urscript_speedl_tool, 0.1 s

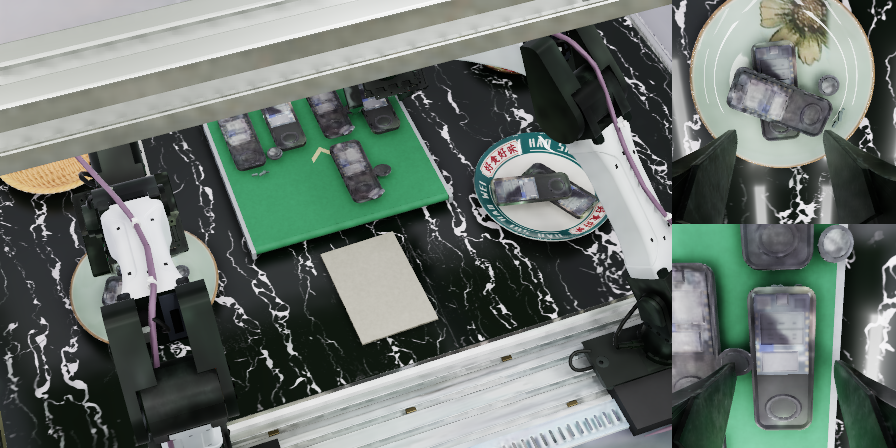R 58 1151 1117, -19 82 53, 94 0 34, 68. L -253 1080 773, -19 83 52, 94 0 33, 64. Camera 1198, 0 80 61, 100 0 0

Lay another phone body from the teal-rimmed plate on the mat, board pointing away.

speedl(in_tool([0.038, 0.007, -0.069, 0.03, -0.03, -0.05]), a=5) # right
rq_move(54) # right
speedl(in_tool([0.000, 0.000, 0.000, 0.00, 0.00, 0.00]), a=5) # left
rq_move(66) # left
